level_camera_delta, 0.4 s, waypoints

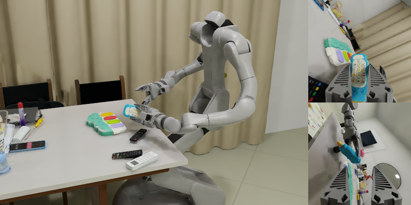R -86 679 1928, -52 2 -85, -19 -98 9, 94. L -108 716 1808, -67 6 74, 29 -90 33, 69. Camera 827, 0 34 94, 100 0 0

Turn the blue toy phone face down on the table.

R502514497512488522502 L474490522531489490493
